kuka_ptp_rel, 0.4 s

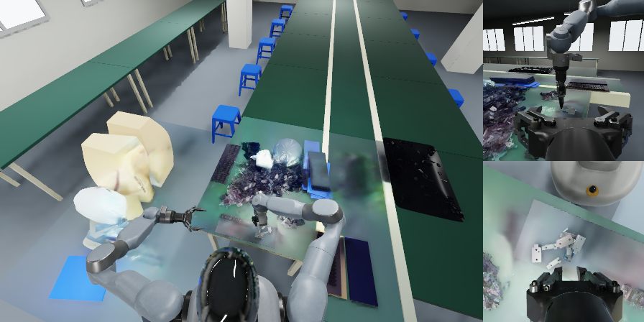R joints 32 61 -91 89 -20 33 -52, 464 -120 35, 0 -1 -100, -12 99 -1, 26. L joints -2 -26 64 -70 -76 -30 76, 438 193 183, 0 -99 -17, -100 0 0, 103. Camera -45 -37 1284, 64 2 -77, 1 -100 -2

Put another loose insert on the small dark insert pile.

R: PTP_REL {A1 -0.22, A2 -1.07, A3 -0.69, A4 2.74, A5 -1.01, A6 -1.91, A7 0.21}
R: GRIP(18.5)
